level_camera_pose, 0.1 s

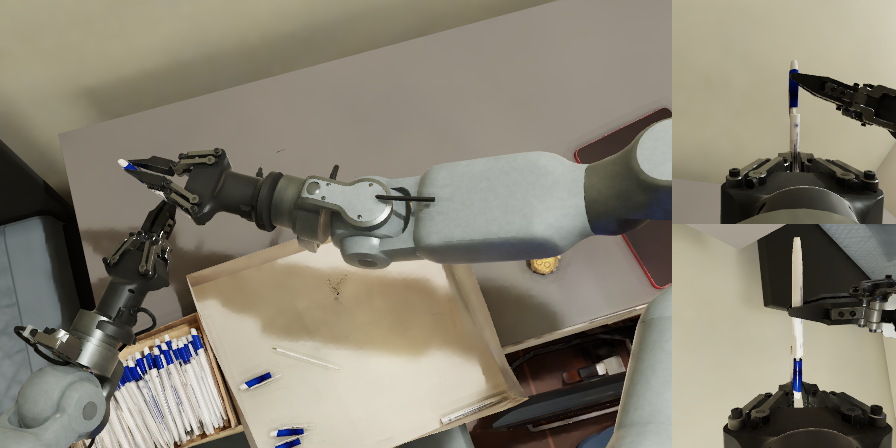R -246 962 335, -94 17 29, -31 -9 -95, 11. L -214 1035 315, 37 4 93, 81 -50 -31, 9. Camera 1248, 0 96 26, 100 0 0
R438740334406517529469491405011 L447759329537504593581450469009

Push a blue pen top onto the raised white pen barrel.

R439741333406517529469491405000 L447759329537504593581450469000
